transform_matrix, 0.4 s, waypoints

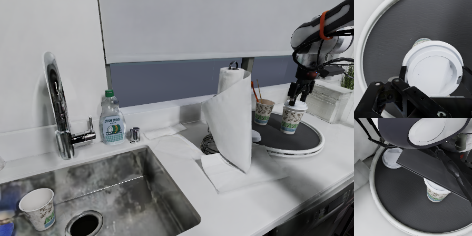R 674 -234 159, 1 0 -100, -16 99 0, 76. Camera 123 563 437, 84 -35 -41, -37 -93 3
matrix: -0.988 -0.157 0.009 0.674 -0.157 0.988 0.000 -0.234 -0.009 -0.002 -1.000 0.159; gripper: 0.076

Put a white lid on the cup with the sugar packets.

matrix: -0.988 -0.156 -0.005 0.678 -0.156 0.988 -0.001 -0.236 0.005 0.000 -1.000 0.151; gripper: 0.036
